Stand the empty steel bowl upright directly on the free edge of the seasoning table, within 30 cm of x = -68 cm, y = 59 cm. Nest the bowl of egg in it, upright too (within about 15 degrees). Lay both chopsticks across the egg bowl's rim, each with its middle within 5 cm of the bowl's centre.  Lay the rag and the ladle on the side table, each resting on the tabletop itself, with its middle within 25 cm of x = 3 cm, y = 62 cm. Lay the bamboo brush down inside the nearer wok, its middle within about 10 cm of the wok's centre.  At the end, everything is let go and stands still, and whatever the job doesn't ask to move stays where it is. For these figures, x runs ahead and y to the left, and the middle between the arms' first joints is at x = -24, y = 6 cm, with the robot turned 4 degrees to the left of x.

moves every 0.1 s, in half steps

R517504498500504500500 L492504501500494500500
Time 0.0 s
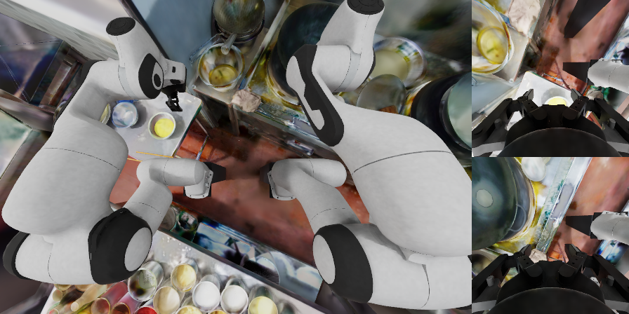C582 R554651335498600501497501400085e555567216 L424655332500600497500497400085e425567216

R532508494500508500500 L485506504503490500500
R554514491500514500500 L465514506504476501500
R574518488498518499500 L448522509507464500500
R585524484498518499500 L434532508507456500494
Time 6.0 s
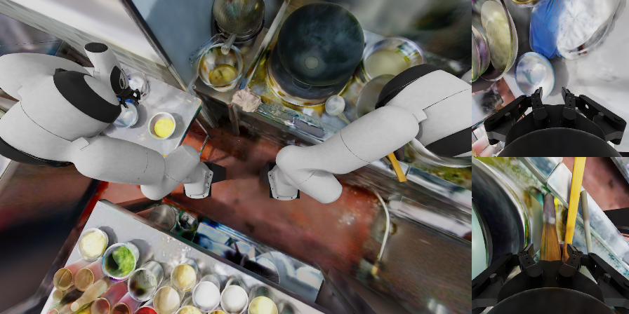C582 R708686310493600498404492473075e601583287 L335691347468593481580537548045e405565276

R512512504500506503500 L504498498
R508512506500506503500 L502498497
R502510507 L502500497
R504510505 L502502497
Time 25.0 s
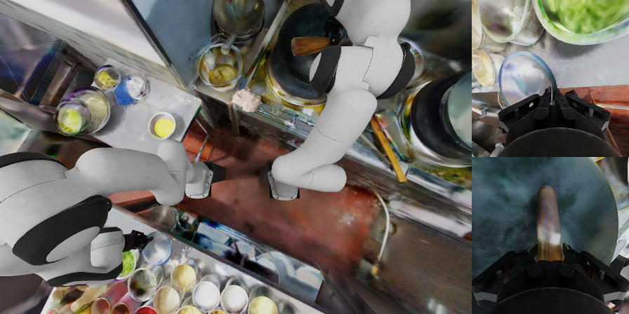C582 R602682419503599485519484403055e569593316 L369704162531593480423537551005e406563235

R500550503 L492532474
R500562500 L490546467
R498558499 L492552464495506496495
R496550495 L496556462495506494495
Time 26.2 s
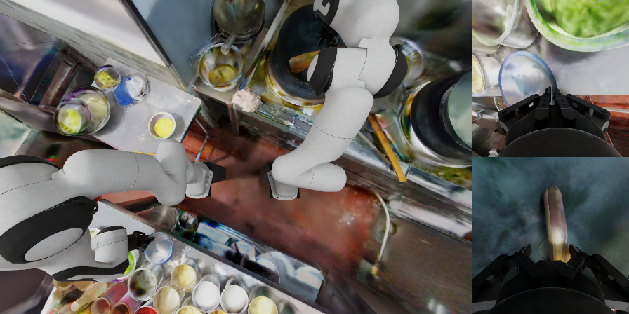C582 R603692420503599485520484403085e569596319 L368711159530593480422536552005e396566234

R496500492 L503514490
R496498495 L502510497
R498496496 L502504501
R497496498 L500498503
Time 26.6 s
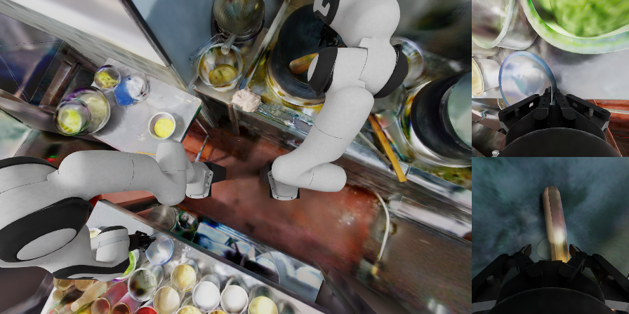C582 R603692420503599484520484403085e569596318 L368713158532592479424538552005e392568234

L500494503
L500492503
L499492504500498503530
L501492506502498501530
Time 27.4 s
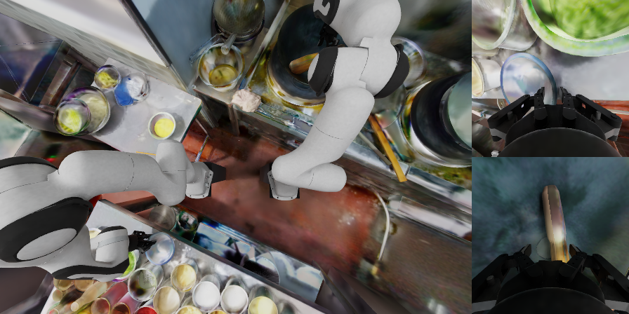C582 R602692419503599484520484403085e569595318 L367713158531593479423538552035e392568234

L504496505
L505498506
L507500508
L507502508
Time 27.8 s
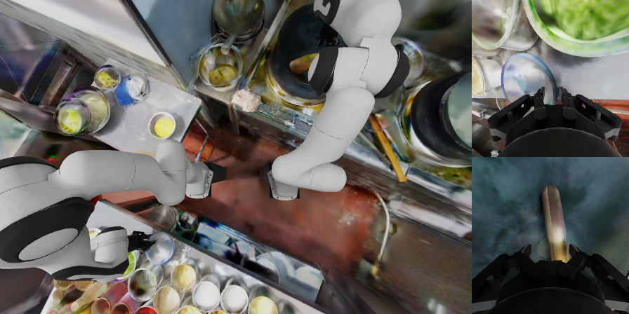C582 R602692419503599484520484403085e569595318 L368712158531593479423537552035e393568234

L505502506
L503502502
R500484503
R500468503
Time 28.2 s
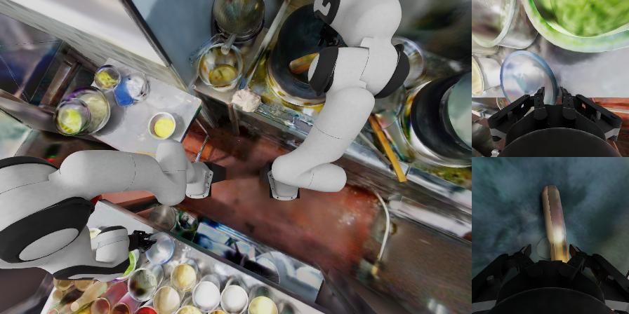C582 R602692419503599484520484403085e569595318 L368712159531593480423537552035e394567234

R492424494500494500500 L487462508
R482382484498488499500 L474424518
R469376469496480499500 L466408532497504500500
R460388460492474497500 L459406541496506502500
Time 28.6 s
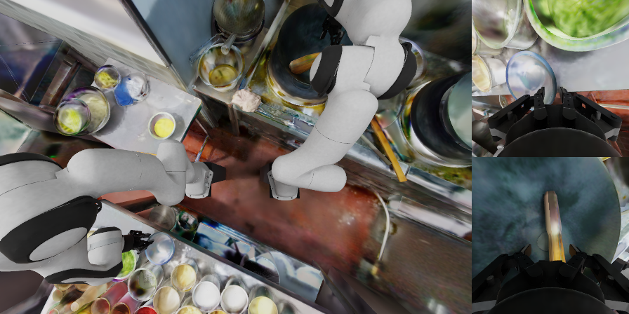C582 R600679419503599485526485405085e568590314 L366705161532593480425538554035e401564235

R453416449492468494500 L462426554496512505500
R449446441490466493500 L471450565496516502500
R447462435489464492500 L481472576496520502500
R446466432489462492500 L483484585496522502500
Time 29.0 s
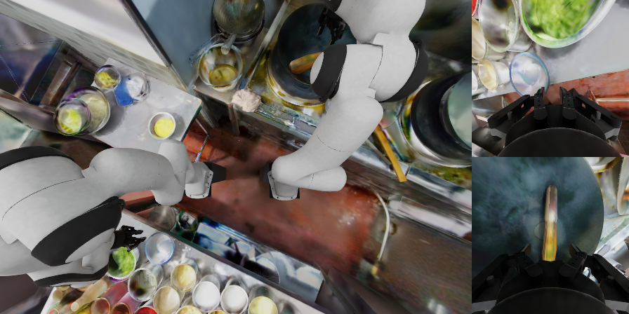C582 R592669414506599484542483411085e565583308 L362697170529593477430537562035e416561237

R449462431490462493500 L482488587496522502500
R449458431490462493500 L482486587496522502500
R450460430492462491500 L480484583496522502500
R450462430492462491500 L481482581496522502500
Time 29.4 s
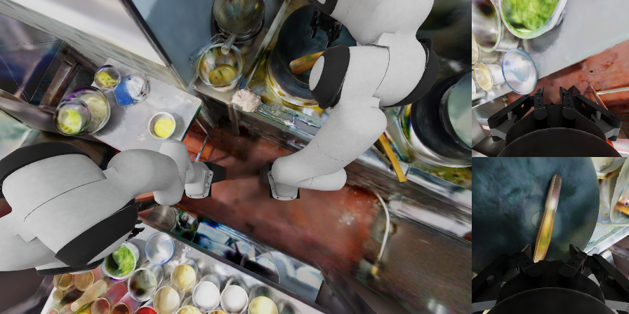C582 R584664406511598482558479421085e561576301 L360696182526593474439536571035e425560237

R449468429493460490500 L480482580493524502500
R449472429494460491500 L482482580493524502500
R447478430494460491500 L482482580493524502500
R447482430496460489500 L482482580495522504500
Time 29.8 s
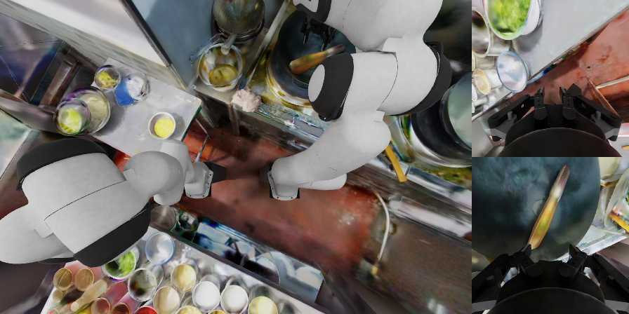C582 R575661398517597482572475435085e558570293 L358694194522593471450536579035e432560238

R449488431496460489500 L482482580495522504500
R449492431497462490500 L481482578495522504500
R451496433497462490500 L481482578493524502500
R452498434500462490500 L481482578493524502500e539510485
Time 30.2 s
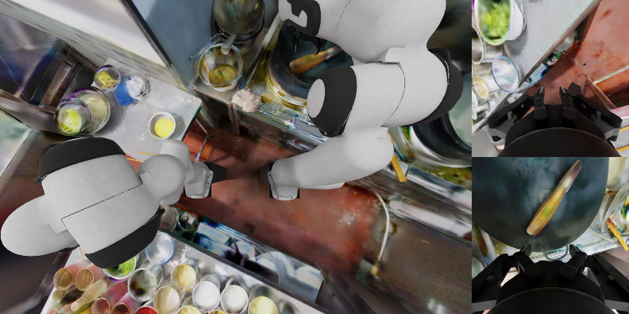C582 R566660390523596484583472451085e555566285 L355692206517593469460536585035e438561238

R452500434500462490500 L482482580493524502500e536510482
R452502434500462490500 L482482580495524504500
R451502433500462490500 L482480580495524504500
R451502435500462490500 L482480577495522504500
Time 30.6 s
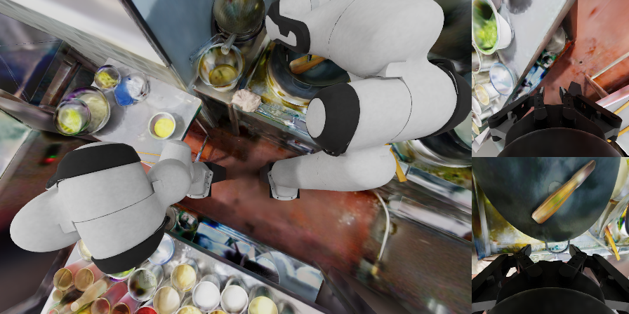C582 R557662382529595488590469468085e553563276 L353690218513593466473536589035e442562236

R453502437500462490500 L484482578495522504500
R451502438501462488500 L483482582496522505500
R453502439503462490500 L483484585498522503500
R451502438503462490500 L485484589499522502500
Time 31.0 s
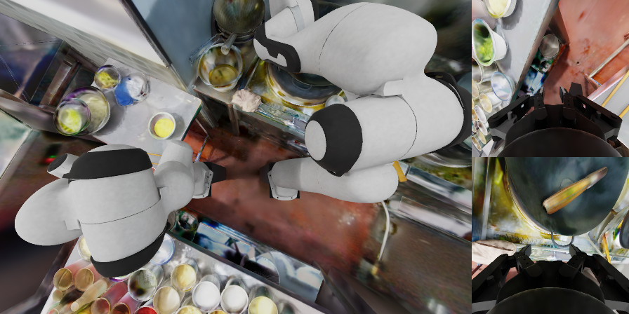C582 R549663373534594493593466486085e551561268 L350688228506593463485537592035e444563234

R451502438503462490500 L488484589500520500500
R453500439503462490500 L490484590500522500500
R452500441504460491500 L491486588500522500500
R453498442504460491500 L492486590500524500500
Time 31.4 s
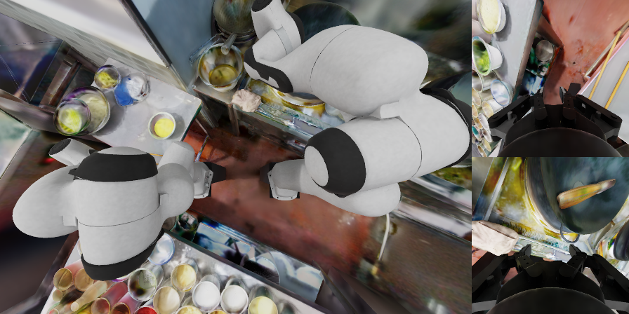C582 R540665365538593500593463504085e550560260 L348686240501593462497538592035e443563233

R453498442504462491500 L495486589500524500500
R453498442504462491500 L498486589501526498500
R452498444504462491500 L502486590501526498500
R452498444506462492500 L502486590501526498500
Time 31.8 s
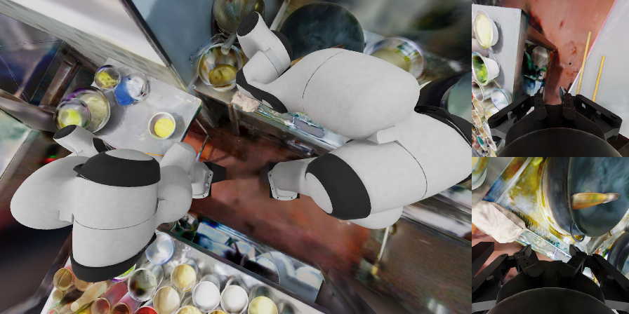C582 R531667357540591508589460522085e550559252 L348685252496592462510538592035e442563233

R452498444506462492500 L507486590501526498500
R451498445506462492500 L508486589501526498500
R451500445506462492500 L512488590501526498500
R453502447509462492500 L512488590501526498500
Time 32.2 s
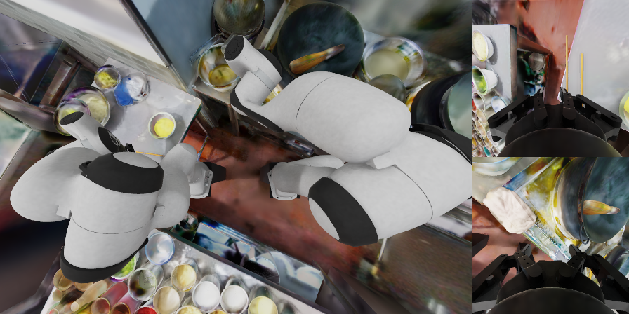C582 R522668349540590516582457538085e550559245 L349684264490593463523538590035e441563232

R451506448510460490500 L517488590501526498500
R453510449511460488500 L520490590501526498500e478498493
R455516451514462485500 L521490591501526498500e476498495
R455520453515462484500 L524490591501526498500
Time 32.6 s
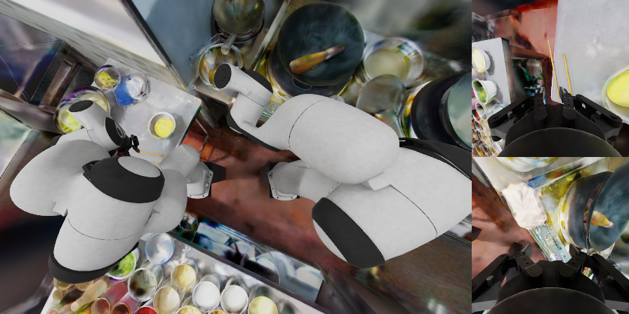C582 R514672342541587528570451552085e551560240 L352683276485593465536538586035e439563231

R457528457519464482500 L528490589501526498500
R456532462522466481500 L529492587500524500500
R459540464527470481500 L533492585500524500500
R459548469529472482500 L535494587501526498500
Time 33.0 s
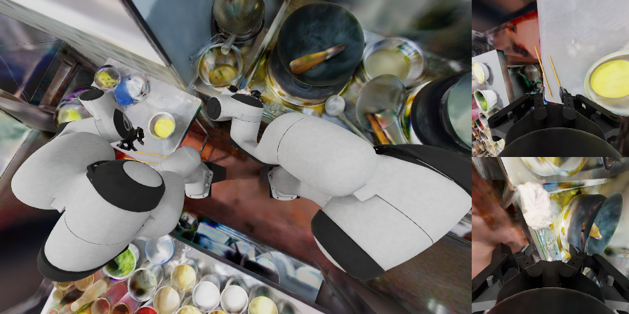C582 R508677336543579544552438559085e549560238 L357683286480592467547538580035e437563230

R461558473530474480500 L540498586501526498500
R461568478530476480500 L542500587501526498500
R464576485532478481500 L545502587501526498500
R468582493532482481500 L548504586501528498500
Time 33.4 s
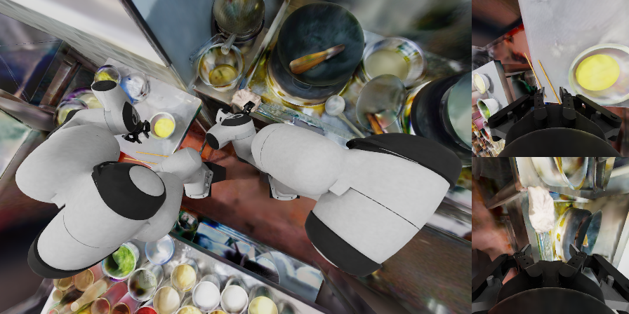C582 R504685331543563564534423553085e544561243 L363682296476592470557539572035e436563230

R470586497532486481500 L552506584502528497500
R467588500532488484500 L554510584502528497500
R460590503531488486500 L560514580502526497500
R455592503531488489500 L562516577501526496500
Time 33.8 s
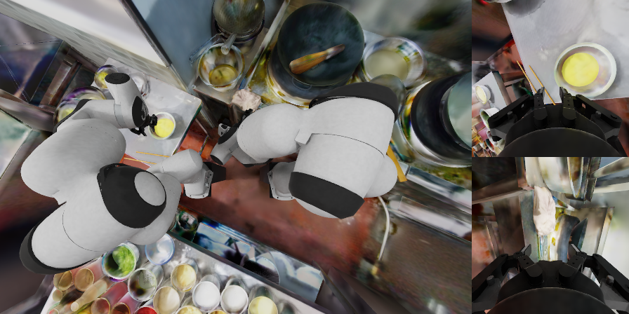C582 R503694330543545578519411541085e535563263 L371682305471592474567539564035e435563230

R458580503525492494500 L572520577501528496506
R462566501520496497500 L579526578501532496506
R469550504516498499500 L587530578501532496506
R474526511514498501500 L575530564499526494500
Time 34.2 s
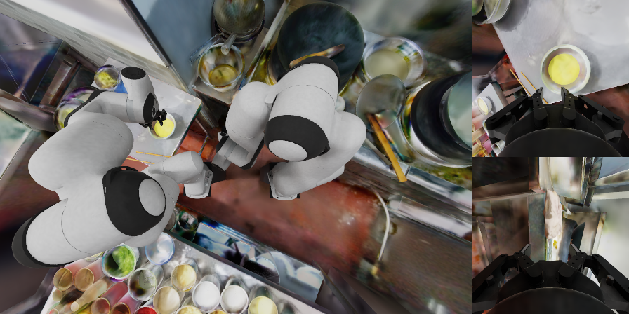C582 R501704328542537583513407535085e526571284 L380682314467592479576539552041e434562230

R478512516512498504500 L575532557499524494500
R481502516509500504500 L570530553499522494500
R484498515509500504500 L569530552499520494500
R484496515509500504500 L565530547499518494500
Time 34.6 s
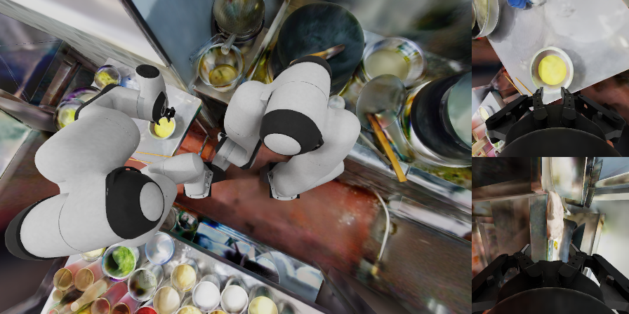C582 R500705329541536584512407534085e524573286 L389684319464592483581539543041e433562231

R485498514509500504500 L559528542498516493500
R486500512508500506500 L551526539498512493500
R491504506505502504500 L539524532499508494500
R496506502 L534522531499506494500
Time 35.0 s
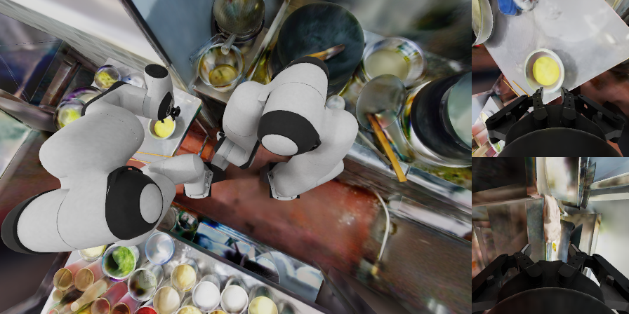C582 R498704330540534585514406531085e523574286 L393685321463592485584540538041e432562232

R498506499 L534522531499506494500
R501506498 L534522531499506494500
L537522533499506494500
L539522532498506493500
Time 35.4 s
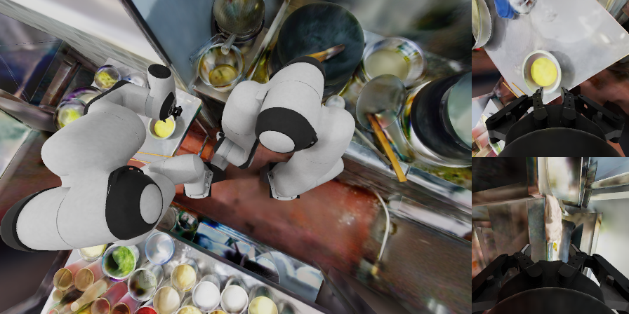C582 R498705330541534585515406531085e522575287 L395685323462592487585540535041e432561233

L537522531498504493500
R499496502 L531520529498504493500
R499496502 L527518528499502494500
R499496502 L522518527499500494500
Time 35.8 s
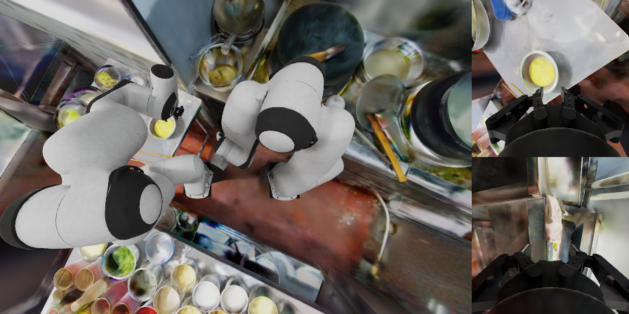C582 R498705330541534585515406531085e522575288 L397686323462592487586540533041e432561233

R502496501 L521518526499500494500e481490541
R502496501 L521518526499500494500e481490541
R502496501 L521518526499500494500
R502496501 L516516522499498494500
R502496501 L510516513498496496500
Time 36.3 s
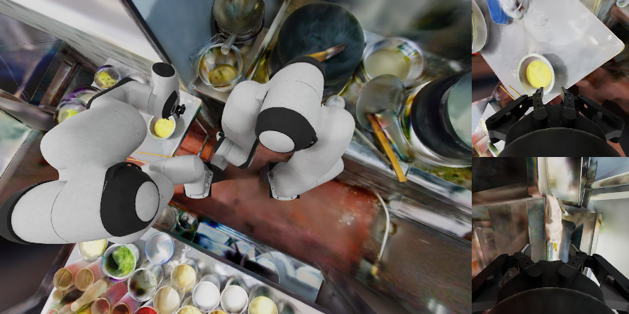C582 R498705330541534585515406531085e522575288 L399686326464592488587538532041e430561235

R502496501 L505516504497496498500
R502496501 L501512498
R502496501 L501506496
R502496501
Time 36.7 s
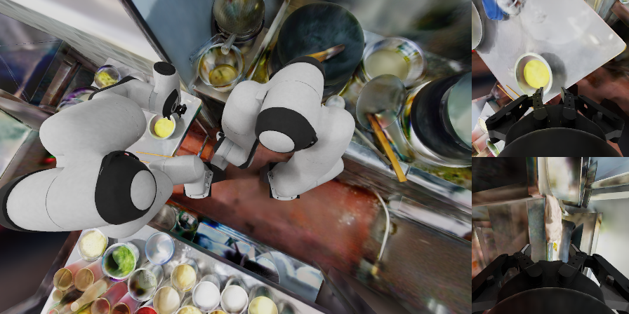C582 R498705330541534585515406531085e522575287 L400689327465593486587538533041e429560240

R502496501 L500494497
R502496501 L500492497
L500492497
L500494497
L500494497
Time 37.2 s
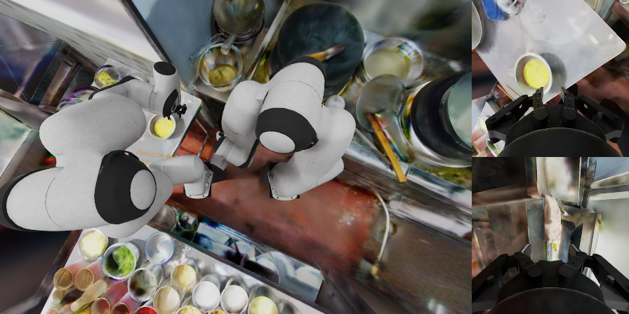C582 R498705330541534585515406530085e522575287 L400689327465593486587538533041e429560240

L500494497
L500494497
L498494496
L498496496
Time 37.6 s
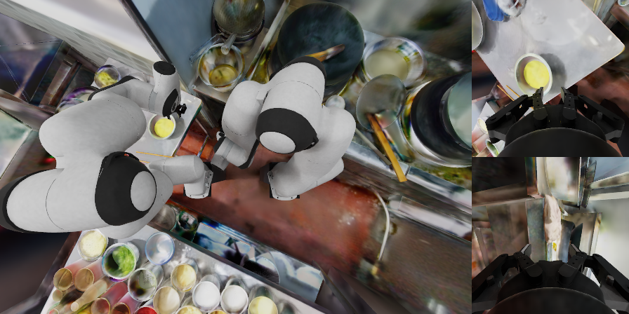C582 R498705330541534585515406530085e522575287 L400688327465593487587538533041e429560239

L499498494
L499500492
L499502492
L499504492
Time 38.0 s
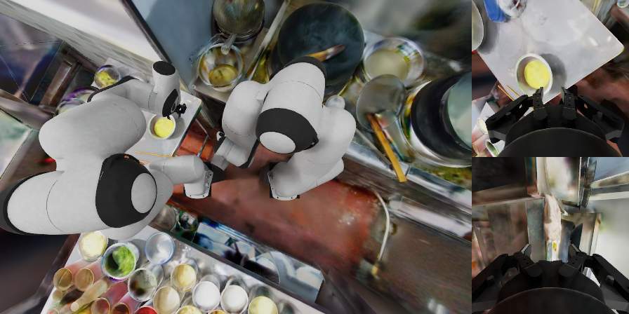C582 R498705330541534585515406530085e522575287 L400688327465593487587538533041e429560238

L499502494
hold
hold
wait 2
R492510524507500498500 L484524505
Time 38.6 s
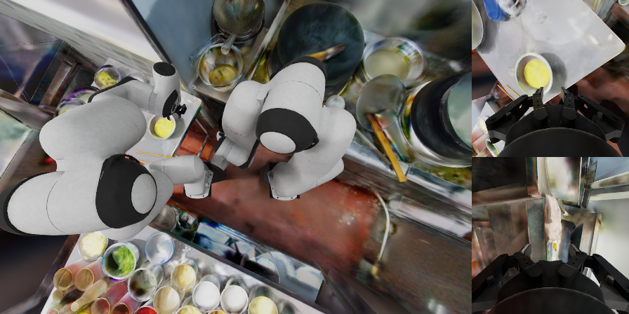C582 R498705330541534585515406531085e522575287 L400688326465593487587538533041e429560239

R484520551513500492500 L470550510
R481528566517500490500 L461568515
R489542572514504491500 L456586515
R497554568510504493500 L458598513
